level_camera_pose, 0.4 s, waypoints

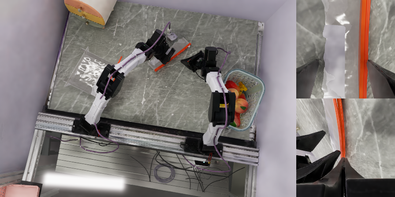R 200 1316 476, -45 68 58, 41 73 -54, 0. L 97 1341 520, 58 76 29, 62 -18 -77, 79. Camera 1371, 0 98 20, 100 0 0
R550829369455568558541573446000 L524835380558576529562482423079

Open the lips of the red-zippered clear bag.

L523835379571570507555451432078
